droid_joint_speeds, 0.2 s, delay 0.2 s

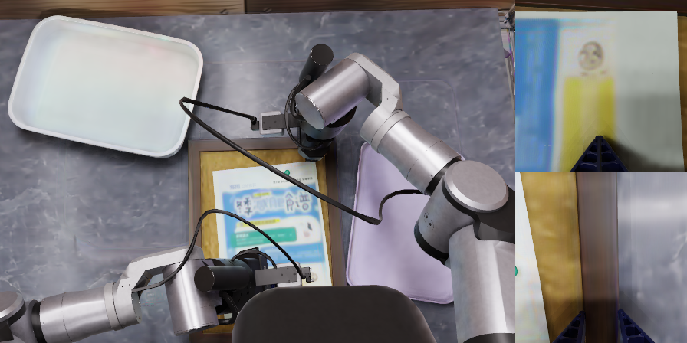R joints -72 -23 63 -47 -74 70 -142, 462 -75 29, 0 18 -98, 100 0 0, 25. L joints -27 44 -65 -124 36 59 97, 182 -8 28, 4 -54 -84, -100 -9 1, 0. Camera 132 30 1123, 24 -1 -97, -4 -100 0

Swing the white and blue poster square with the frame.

[0.00, 0.00, 0.00, 0.00, 0.00, 0.00, 0.00, 1.00, -0.04, 0.07, 0.00, 0.00, 0.09, -0.03, 0.08, 1.00]
